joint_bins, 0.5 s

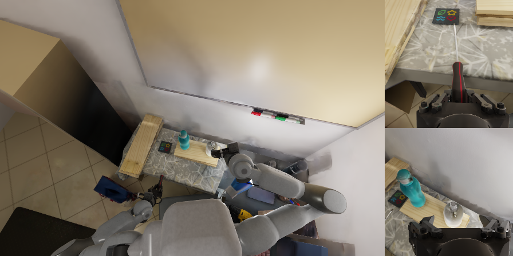R joints 17 14 -35 138 153 -35 79, 417 -204 358, 56 10 -82, 17 -99 0, 89. L joints 70 -28 17 -123 -62 20 -41, 311 183 29, 60 -18 -78, -27 -96 1, 25. Camera 79 -35 1342, 43 -3 -90, -10 -100 -2

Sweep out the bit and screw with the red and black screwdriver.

128 128 128 128 128 128 128 255 103 142 143 139 168 144 204 0
